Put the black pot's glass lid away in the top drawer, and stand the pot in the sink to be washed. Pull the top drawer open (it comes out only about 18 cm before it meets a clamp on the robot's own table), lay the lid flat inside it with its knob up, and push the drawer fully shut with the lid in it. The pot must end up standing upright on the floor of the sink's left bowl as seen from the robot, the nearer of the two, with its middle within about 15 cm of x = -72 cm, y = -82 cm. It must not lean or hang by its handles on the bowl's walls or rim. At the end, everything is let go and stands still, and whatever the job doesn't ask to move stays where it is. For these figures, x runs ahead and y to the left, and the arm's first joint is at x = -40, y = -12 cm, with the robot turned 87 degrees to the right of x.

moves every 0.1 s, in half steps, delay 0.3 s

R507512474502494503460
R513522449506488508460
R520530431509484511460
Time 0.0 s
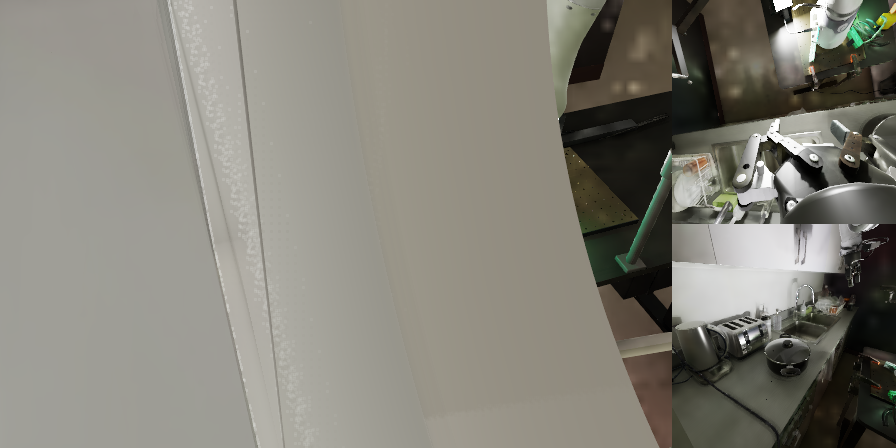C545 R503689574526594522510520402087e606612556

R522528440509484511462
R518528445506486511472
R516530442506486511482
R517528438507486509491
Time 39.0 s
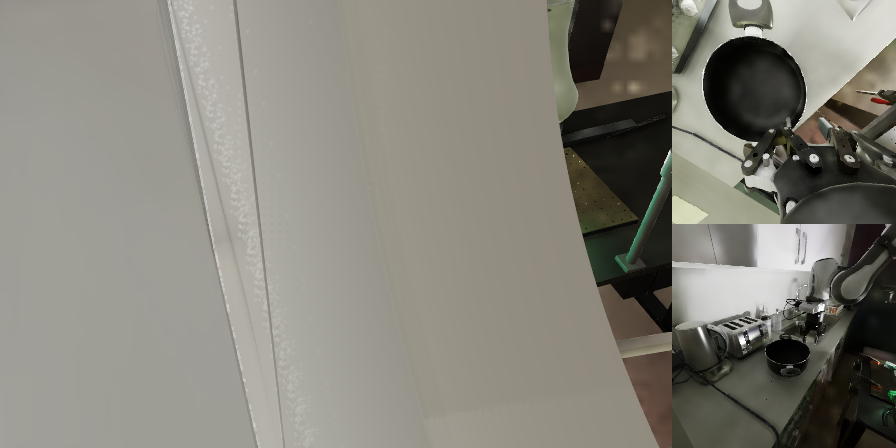C545 R504751488495600500553503585052e582614541

R492500509499504496500
R491502512
R493502511501504494500
R498502504
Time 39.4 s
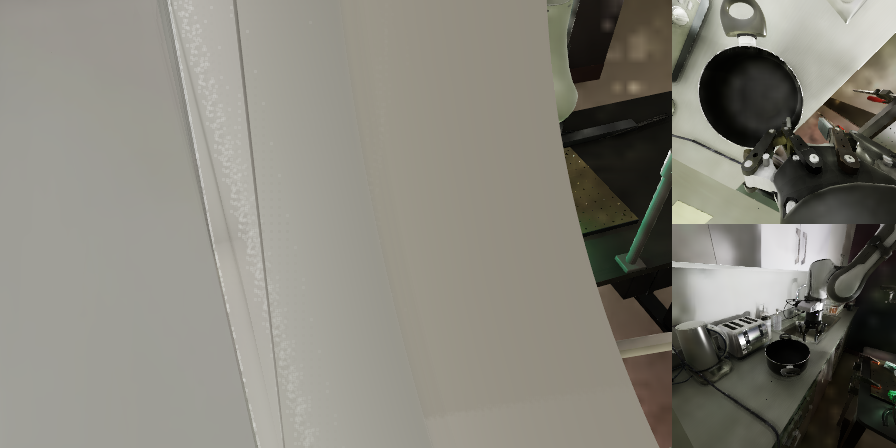C545 R501751491498600500557501582052e580615541

hold
hold
hold
hold
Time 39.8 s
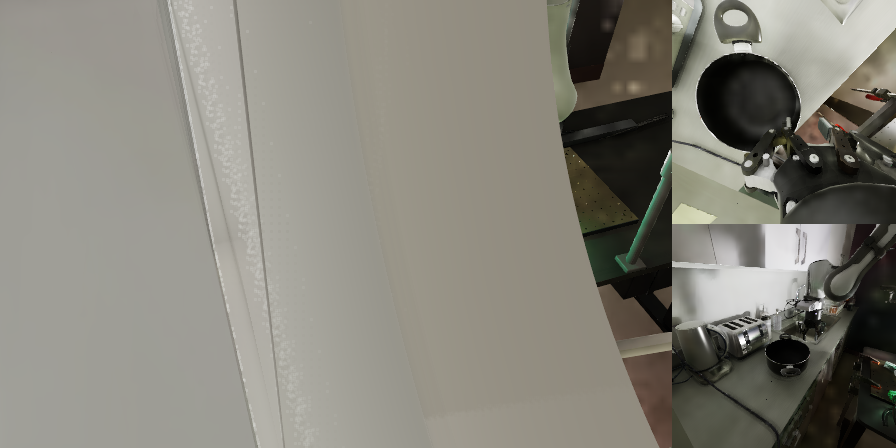C545 R500751492500600500558500581052e578615541

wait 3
R497524502500498500500
R494550505
R491568505500496503500
R491568505
R496558501
R496554501
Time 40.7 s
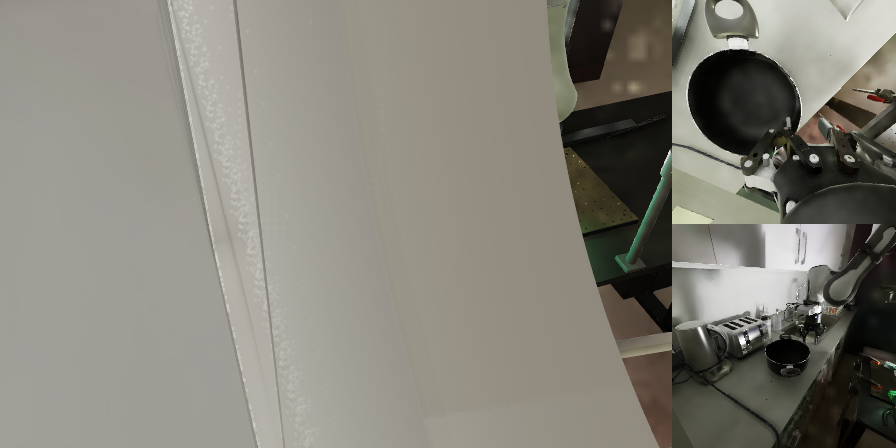C545 R500760493501600500557499582052e574617539

R494534499
R494518499500500500460
R496508498500500500460
R499508498500500500460
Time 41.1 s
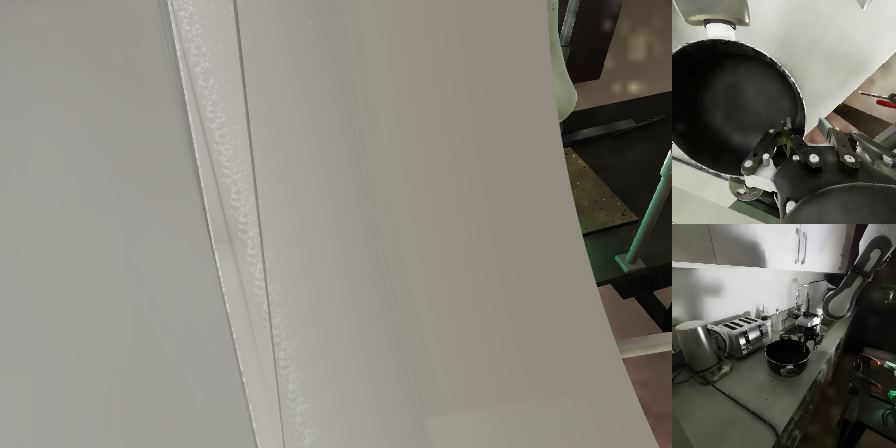C545 R500770494500600500556500583052e566621536

R498506497500500500461
R496502498500500500470
R497502500500500500479
R499502498500500500489
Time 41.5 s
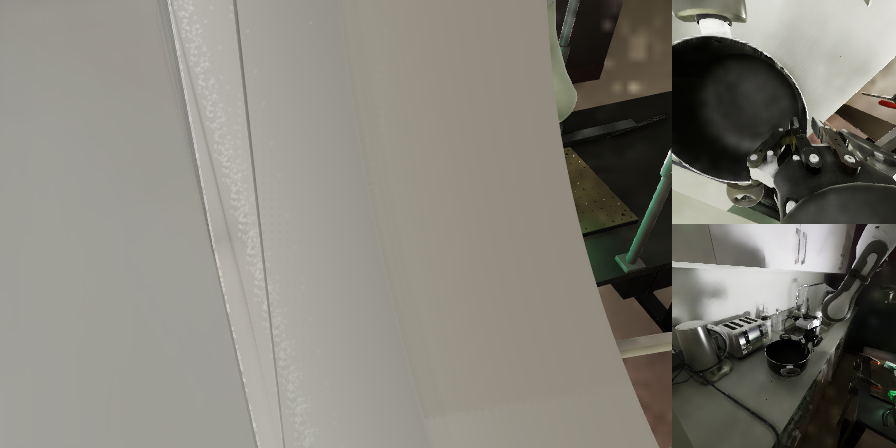C545 R499771493500600500556500583020e565622536

R499502498500500500495
R499502498500500500495
R497502500500500500495
R499492498497500502495
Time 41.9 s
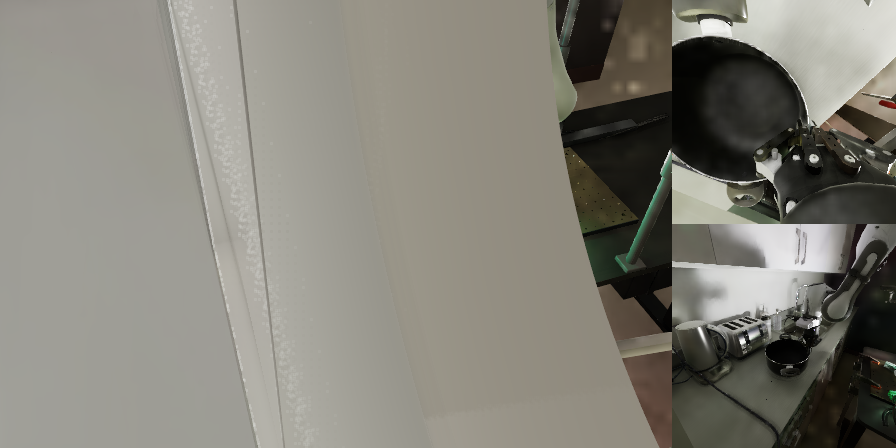C545 R499771493500600500556500583005e565621536

R500482500494500505495
R501456502494500505495
R501432502494500505495
R499446498
R499476496
R500504500
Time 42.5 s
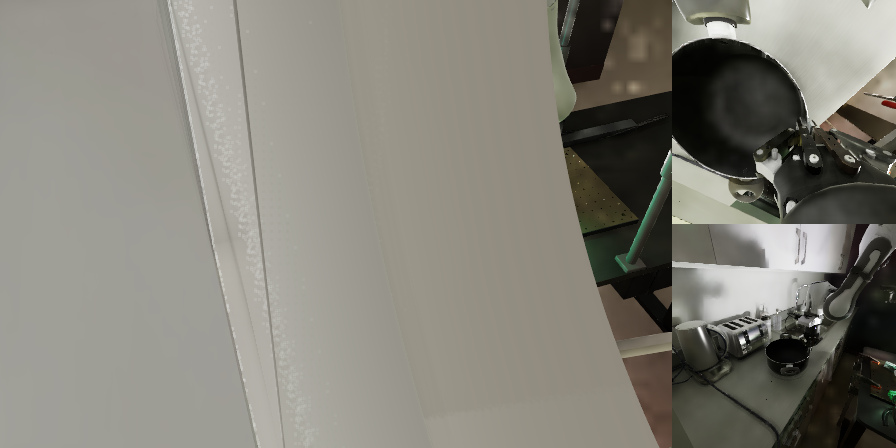C545 R499765494498600497556504582005e568620537

R493498498
R490486497
R496488498
R500494500
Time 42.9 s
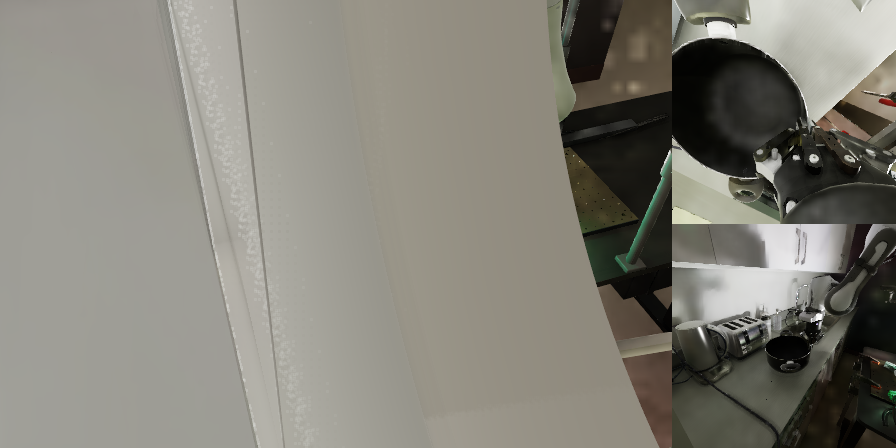C545 R500764493498600496557504582005e571618539

hold
hold
hold
hold
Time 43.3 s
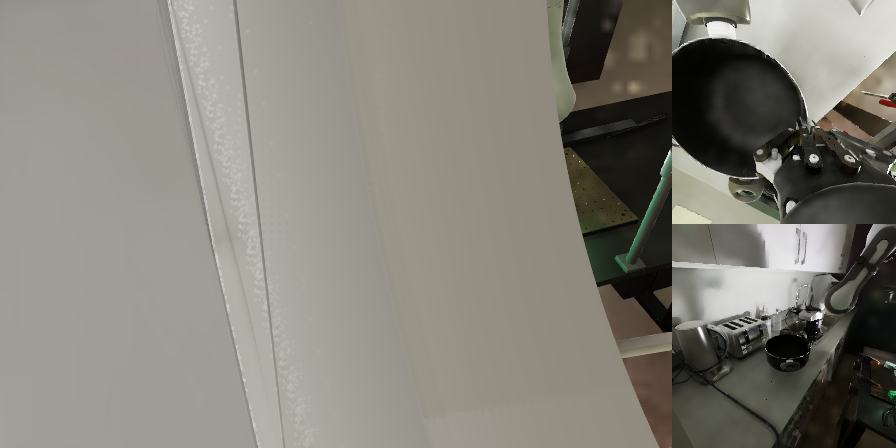C545 R499762493497600496556505583005e572618539

hold
R487500523500516500495
R476500547500532500495
R467500564501540502495
R470500559501538502495
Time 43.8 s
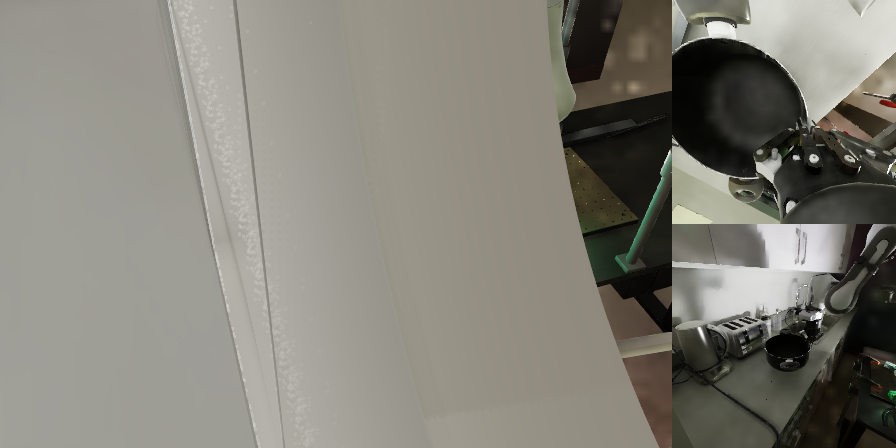C545 R499762494497600496560505580005e572618539

R475498553500536500495
R472498555500536500495
R467498559500538500495
R466500554502538499495
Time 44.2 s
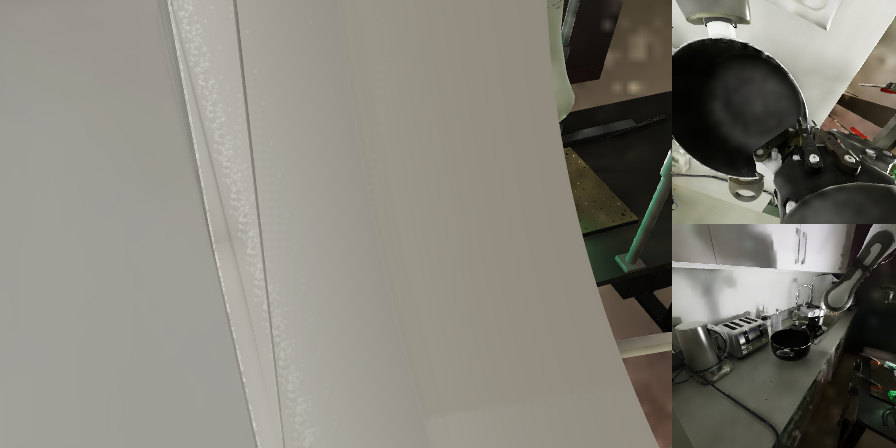C545 R492762507496600497580505559005e570618542

R464502551502536499495
R460502552502536499495
R454502551502538499495
R455502550502538499495
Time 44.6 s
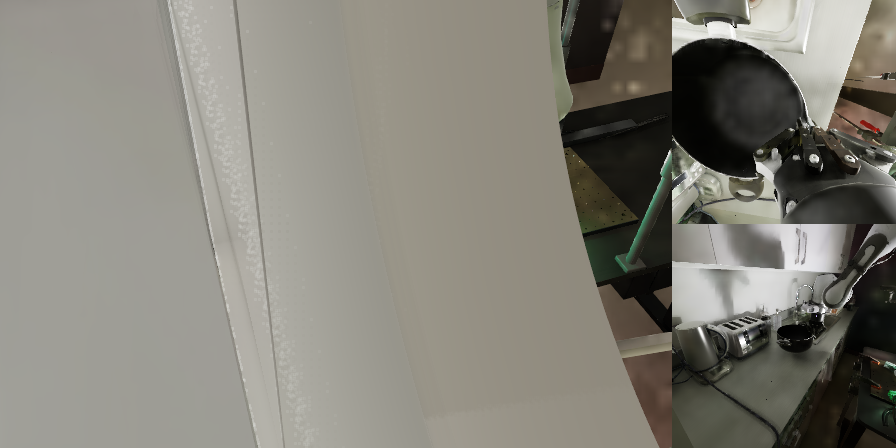C545 R485762518495600498594505534005e568618544

R450502547502536499495
R450502547500536500495
R447502546502536499495
R449502548502534499495
